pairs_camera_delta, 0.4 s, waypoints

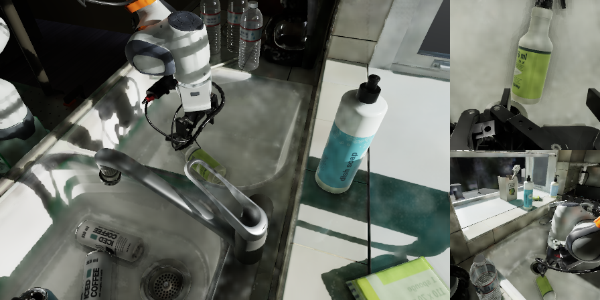R -71 -50 877, 1 61 79, 60 -64 48, 88. Camera 515, 1 -70 -71

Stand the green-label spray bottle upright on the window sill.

position x=-10 y=+46 z=+59 rotation rx=-2.2 ry=+8.5 rz=+5.5
